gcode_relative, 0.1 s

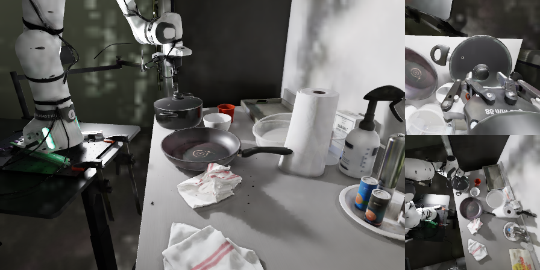R 305 461 177, -1 1 -100, -32 95 1, 73. Camera 671 -777 503, -17 90 -41, 98 18 -1

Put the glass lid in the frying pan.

G91 G1 X0.0 Y0.0 Z0.0 A0.0 B0.0 C0.0 S72.3
